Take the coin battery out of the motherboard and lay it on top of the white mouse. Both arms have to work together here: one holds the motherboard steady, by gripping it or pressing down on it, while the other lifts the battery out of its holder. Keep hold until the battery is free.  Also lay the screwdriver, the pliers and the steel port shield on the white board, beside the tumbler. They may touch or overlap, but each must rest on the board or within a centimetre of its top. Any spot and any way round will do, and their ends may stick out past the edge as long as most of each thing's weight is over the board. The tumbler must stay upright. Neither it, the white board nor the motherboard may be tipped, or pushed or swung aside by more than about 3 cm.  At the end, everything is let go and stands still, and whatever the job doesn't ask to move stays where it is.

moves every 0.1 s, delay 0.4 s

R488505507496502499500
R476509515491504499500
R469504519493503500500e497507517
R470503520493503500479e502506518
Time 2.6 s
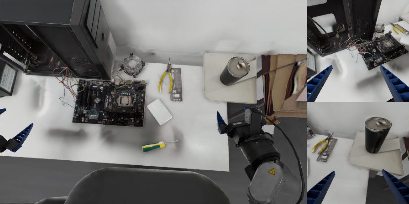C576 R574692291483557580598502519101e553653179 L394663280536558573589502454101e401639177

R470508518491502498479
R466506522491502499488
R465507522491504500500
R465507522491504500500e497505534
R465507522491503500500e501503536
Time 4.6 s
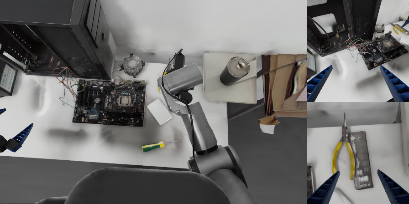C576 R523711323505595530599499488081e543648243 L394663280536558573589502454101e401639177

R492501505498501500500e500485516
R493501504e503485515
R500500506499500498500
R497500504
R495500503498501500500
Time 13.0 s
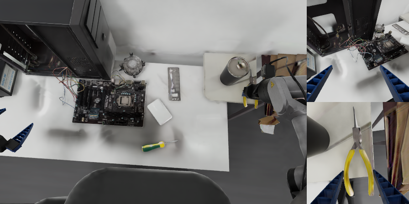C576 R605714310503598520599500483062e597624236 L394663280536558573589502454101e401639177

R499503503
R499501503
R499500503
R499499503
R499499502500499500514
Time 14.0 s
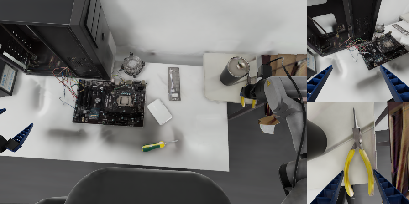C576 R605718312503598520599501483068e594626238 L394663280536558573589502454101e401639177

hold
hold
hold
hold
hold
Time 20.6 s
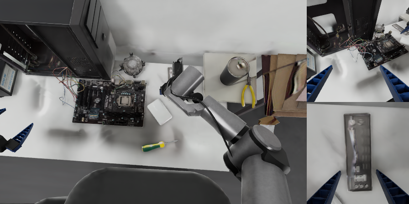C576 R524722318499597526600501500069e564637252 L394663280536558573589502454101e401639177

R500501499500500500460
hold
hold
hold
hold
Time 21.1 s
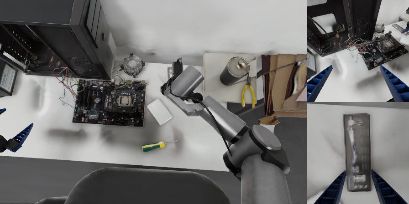C576 R524722318499597526600500501053e564637252 L394663280536558573589502454101e401639177

R499489499
R498477498
R504471501501498500490
R512473501501497500490
R526484499501496498490
R534494498501495497490
R535499496500495498490
R534499496500495498490
R536499497501494498490
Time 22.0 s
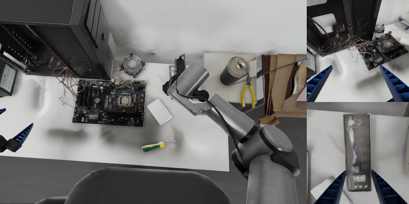C576 R527712317499597526600500504053e570635252 L394663280536558573589502454101e401639177

R534499497501495498490
R535499496500495497490e524486492
R535499496500494498490e523485491
R536498497501495497490
R531499497501496498490
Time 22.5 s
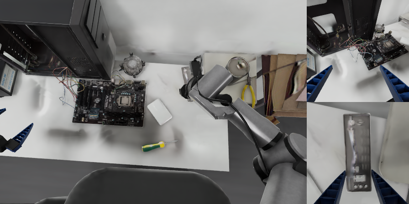C576 R545712314500596526599496514053e582631246 L394663280536558573589502454101e401639177

R525500497500496498490
R523500498500497498490
R518501499501497499490
R514500500
R508503500
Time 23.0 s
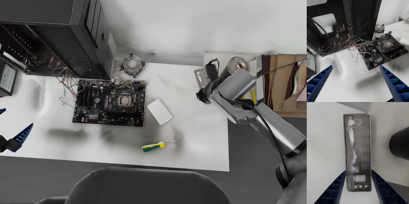C576 R561712312502596527597492523053e592626241 L394663280536558573589502454101e401639177

R505506502
R503507502
R502506502
R502504502
R503504501
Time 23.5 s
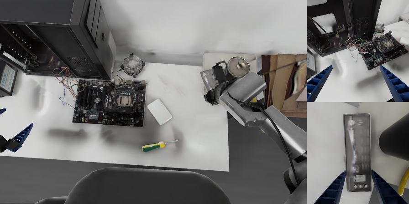C576 R567713311502596528596491526053e595624239 L394663280536558573589502454101e401639177

R503504501
R502504501
R501503501
R500501501500499499514
R500500501500499499514
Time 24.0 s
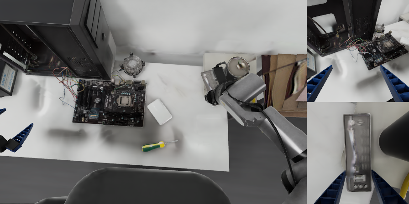C576 R568716312502596527596491526053e594625239 L394663280536558573589502454101e401639177

R500499502500499500512
R501499502
R500498502
R500498502
hold
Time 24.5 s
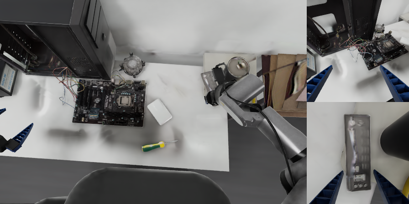C576 R569717311502596527596491526065e594626239 L394663280536558573589502454101e401639177

hold
hold
hold
hold
R497489496
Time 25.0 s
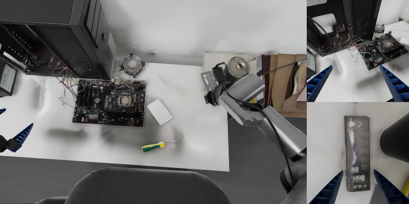C576 R569717312502596527596491527066e594626239 L394663280536558573589502454101e401639177

R494478493501499500500
R484482488503491502481
R477494481504484503481
R473501475503482504488
R472502474503481504500
R472502475504482504500
R473502475504482504500
R473502474503482504500
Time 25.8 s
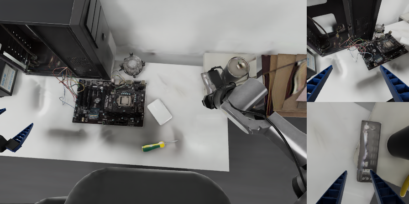C576 R561710307495595531591492540048e599622234 L394663280536558573589502454101e401639177

R472501474504482504500e505503485
R472501474504482504500e503504485
R472502475503482504500
R472501476504482504500
R471501474504482505500
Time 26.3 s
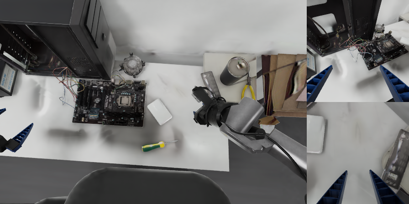C576 R547710296477591534573493568047e603621227 L394663280536558573589502454101e401639177

R472501474503482504500
R472501474503482504500
R471500476504482504500
R472500475504482504500
R471500476504482505500
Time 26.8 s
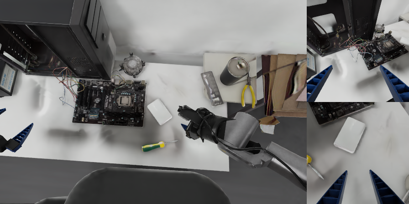C576 R533710284460586531547491588047e604621223 L394663280536558573589502454101e401639177

R471500476503482505500
R471500476503482504500
R473500478504483504500e494508504
R482500486502490503500e496507501
R486500488501492502500
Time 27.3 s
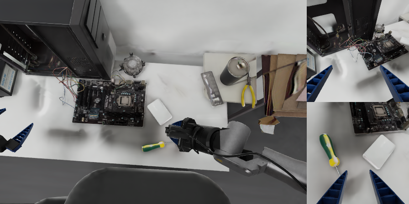C576 R518710272445581521517486598047e604621224 L394663280536558573589502454101e401639177

R485500487502490502500
R484500487502491503500
R487500490502493502500
R490500492501494501500
R491500493501495501500
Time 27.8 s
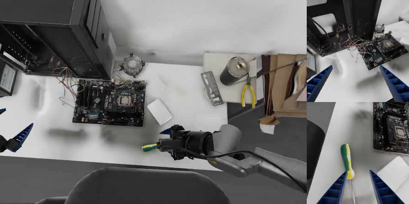C576 R508710264438577511494481598047e602623227 L394663280536558573589502454101e401639177

R493501494501496501500
R494501495500497501500
R495500496500497501500
R495500496501497501500
R495500496501497501500
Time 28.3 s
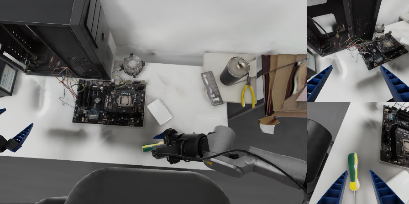C576 R503710260435576506483478596047e600624229 L394663280536558573589502454101e401639177

R495500496
R497500498
R498500498
R499500498
R499500498
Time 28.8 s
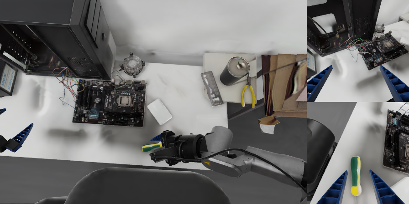C576 R500710258434575504478476595047e599625230 L394663280536558573589502454101e401639177

R498500498
R498500498
R499500498
hold
hold
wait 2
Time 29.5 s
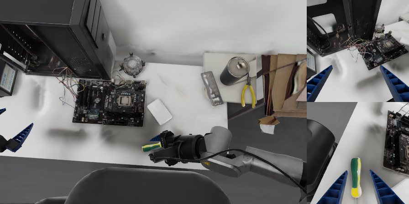C576 R500710258433574504478476595047e599625230 L394663280536558573589502454101e401639177

R501507501
R502513502
R502515503
R501509503
R501507502
R500508501
R500508501
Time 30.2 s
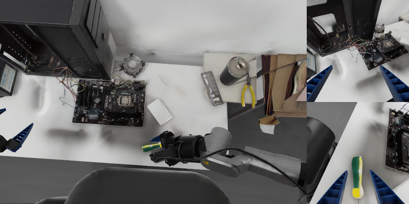C576 R500713258433574503478476595047e598626231 L394663280536558573589502454101e401639177

R500506501
R500505501
R500505501
R499504501
R500504501
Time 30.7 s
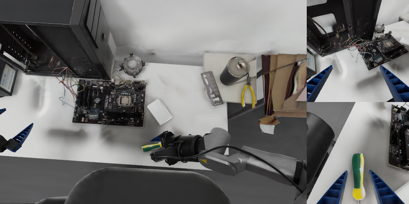C576 R501717258433574503478476595047e597628231 L394663280536558573589502454101e401639177

R500503501
R500502501500499500460
R499500501500499500460
R500500502500500500467
R500500501500500500477
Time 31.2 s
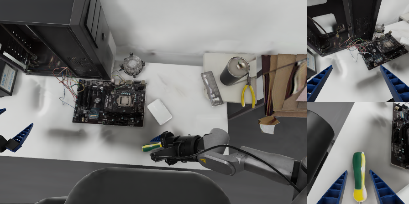C576 R501719258433574503478476595047e596629231 L394663280536558573589502454101e401639177

R500500501500500500477
R500500501500500500477
hold
hold
hold
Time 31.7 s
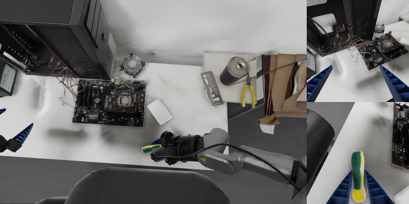C576 R501720258433574503478477595025e596628232 L394663280536558573589502454101e401639177

hold
R499487499
R498474499
R502471505501503501490
R508476510501507500490
R518488517500513500490
R523495523500516500490
R518500515500511500490
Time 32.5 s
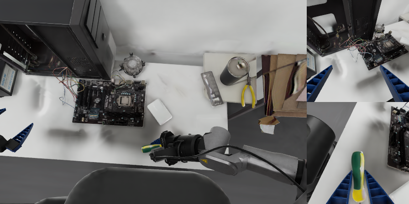C576 R500714258433574503479477595025e598626231 L394663280536558573589502454101e401639177

R516499516501511500490
R522500522500516500490
R517500516500511500490
R517500516500511500490
R522500523500516500490
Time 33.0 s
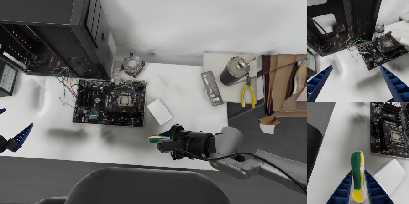C576 R508709267435574517498476597025e602623225 L394663280536558573589502454101e401639177

R518500517500512500490
R518501515500511500490
R522500522500515500490
R517501516500511500490e497509485
R517500516500512500490e496510485
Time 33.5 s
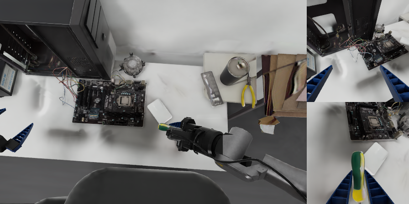C576 R518709277441574532521476595025e604624218 L394663280536558573589502454101e401639177

R523501522499517500490
R517500517500511500490
R517500516500511500490
R523500522500516500490
R517500517500512500490
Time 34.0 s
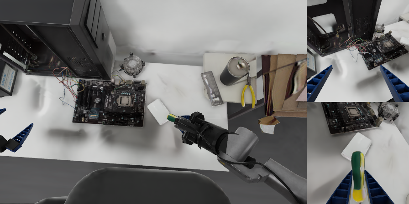C576 R527709286450574544542476588025e603627211 L394663280536558573589502454101e401639177

R516500516500511500490
R523500522500515500490
R518499517500511500490
R517500517500512500490e488514494
R523500522500516500490e483518495
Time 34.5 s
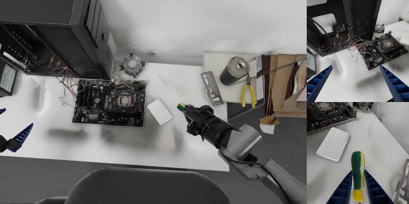C576 R537709295461575554560477576025e599632207 L394663280536558573589502454101e401639177

R517499516501512500490
R518499517501512500490
R523501522500516500490
R517499518500511500490
R516498518500511501490
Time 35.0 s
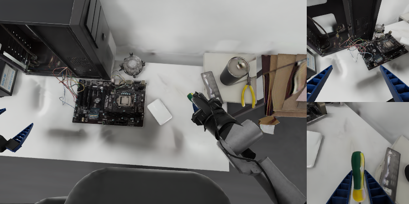C576 R547709304474575562576476560025e594639206 L394663280536558573589502454101e401639177

R522499521500515500490
R517498518501512500490
R512499515501510500490
R515501515500511500490
R514500515500510500490
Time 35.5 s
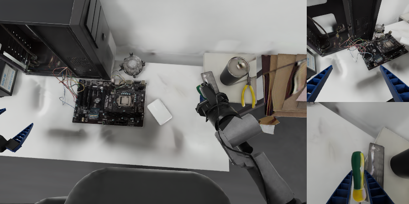C576 R556710313489575565588476542025e588644208 L394663280536558573589502454101e401639177

R511499512501507500490
R507503507501504500490
R505506504
R504506503
R503505503
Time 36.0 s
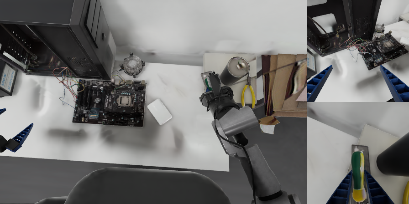C576 R563710320501575566594476526025e582648212 L394663280536558573589502454101e401639177

R502504502e494504500
R502504502e493504500
R503504502
R503503501
R502502501
